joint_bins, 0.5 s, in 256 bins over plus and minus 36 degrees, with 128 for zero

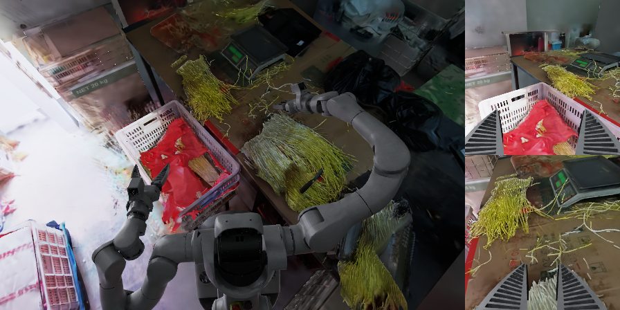R joints 91 -58 -149 -94 114 -33 9, 675 -256 203, 59 37 -72, 43 -89 -11, 44. L joints 87 25 -103 -168 -145 72 44, 332 326 284, 93 -2 -37, -2 -100 1, 119. Camera -95 23 1179, 46 -2 -89, -6 -100 -1

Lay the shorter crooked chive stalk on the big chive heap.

91 195 160 113 209 187 29 96 128 128 128 128 128 128 128 252
